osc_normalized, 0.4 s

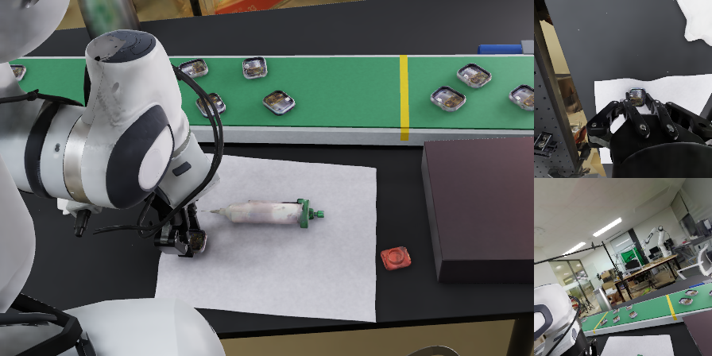R 371 33 20, 0 1 -100, 100 -3 0, 39. Camera -123 -204 748, 63 14 -76, 9 -99 -11

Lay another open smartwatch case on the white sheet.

[0.005, -0.001, 0.004, -0.001, -0.004, -0.001, 0.88]
